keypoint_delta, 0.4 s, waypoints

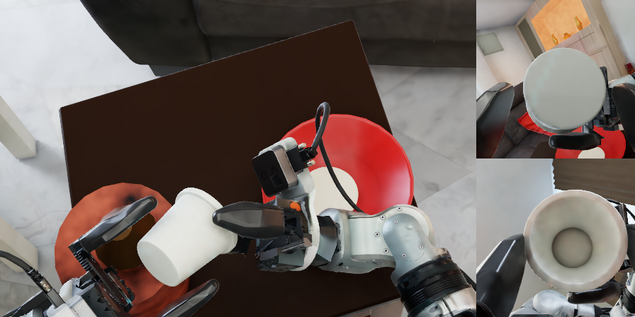R -97 641 231, -81 -58 -7, -59 81 9, 68. L -119 630 208, 84 -32 45, 55 46 -70, 77. Camera 1607, -9 90 42, 99 10 0

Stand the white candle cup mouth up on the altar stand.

R503499504472536499521472494 L474510486503502497498498503
